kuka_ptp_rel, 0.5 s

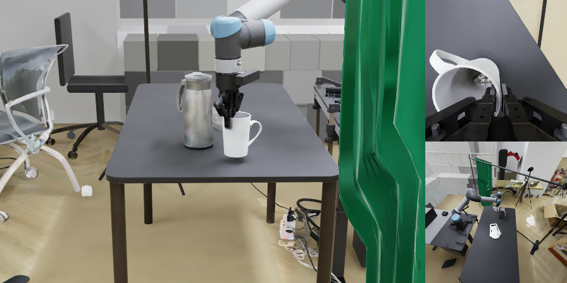R joints -140 -41 66 -111 -91 -110, 499 589 133, -3 -5 -100, 50 86 -6, 6. Camera 418 2327 614, 7 -95 -30, -100 -8 1

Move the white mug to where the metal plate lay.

PTP_REL {A1 -0.06, A2 -0.10, A3 0.20, A4 -0.12, A5 -0.01, A6 -0.06}
GRIP(0.1)
